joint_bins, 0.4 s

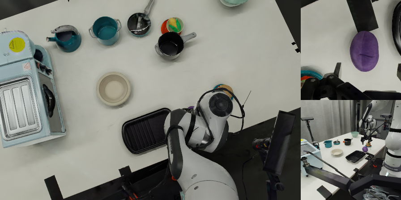R joints -10 5 -29 -143 5 147 -16, 363 -297 109, -1 1 -100, 46 89 1, 88. Camera 375 -92 1113, 12 -6 -99, -42 -91 0

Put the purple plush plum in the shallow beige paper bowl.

121 154 140 128 157 151 105 255
